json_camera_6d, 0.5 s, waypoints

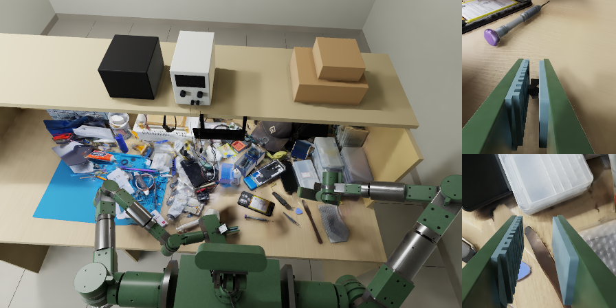R 356 182 1212, 7 12 99, 98 20 -9, 21. L 19 330 1193, 81 2 59, 36 78 -51, 7. Camera 1195, 3 -56 -83
{"right": {"position": [0.356, 0.182, 1.212], "rotation": [0.210, -0.972, 0.101, 0.975, 0.201, -0.093], "gripper": 0.021}, "left": {"position": [0.019, 0.330, 1.193], "rotation": [0.470, -0.625, -0.623, 0.359, 0.781, -0.511], "gripper": 0.007}}

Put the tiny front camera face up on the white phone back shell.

{"right": {"position": [0.356, 0.182, 1.212], "rotation": [0.210, -0.972, 0.102, 0.975, 0.201, -0.093], "gripper": 0.020}, "left": {"position": [0.038, 0.302, 1.163], "rotation": [0.465, -0.624, -0.628, 0.359, 0.781, -0.510], "gripper": 0.001}}
